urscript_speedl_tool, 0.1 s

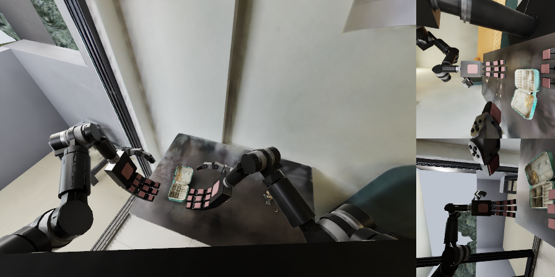R -53 708 432, -38 38 84, -67 51 -54, 117, tips -38 84 167, 68 210 227, 65 238 202, 63 257 170. L -254 717 471, 58 45 68, -29 -66 69, 117, tips -34 -91 164, 54 -218 212, 48 -244 186, 47 -262 154. Base. Camera 924, 0 73 69, 100 -1 0

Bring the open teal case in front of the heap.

speedl(in_tool([0.000, 0.000, 0.000, 0.00, 0.00, 0.00]), a=5) # right
rq_move(0) # right
set_thumb([0.000, 0.000, 0.000]) # right
set_index([0.000, 0.000, 0.000]) # right
set_middle([0.000, 0.000, 0.000]) # right
set_ring([0.000, 0.000, 0.000]) # right
speedl(in_tool([0.000, 0.000, 0.000, 0.00, 0.00, 0.00]), a=5) # left
rq_move(9) # left
set_thumb([0.000, 0.000, 0.000]) # left
set_index([0.000, 0.000, 0.000]) # left
set_middle([0.000, 0.000, 0.000]) # left
set_ring([0.000, 0.000, 0.000]) # left
set_base([0.030, -0.012, 0.02])
